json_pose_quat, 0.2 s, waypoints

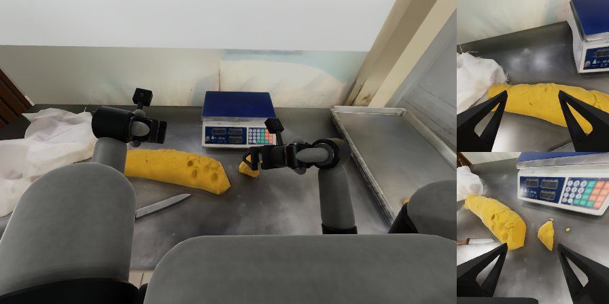R 456 -50 135, 55 49 -67, 39 -87 -31, 89. L 529 306 188, 73 13 -67, -2 -98 -21, 89. Base. Camera 62 57 578, 69 -3 -73, -2 -100 2
{"right": {"position": [0.456, -0.050, 0.135], "rotation": [0.222, -0.905, -0.131, -0.337], "gripper": 0.089}, "left": {"position": [0.529, 0.306, 0.188], "rotation": [0.093, -0.912, 0.053, -0.397], "gripper": 0.089}, "base": [0.000, 0.000, 0.000]}

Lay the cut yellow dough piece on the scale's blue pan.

{"left": {"rotation": [0.094, -0.911, 0.052, -0.397]}, "base": [0.009, 0.004, 0.000]}
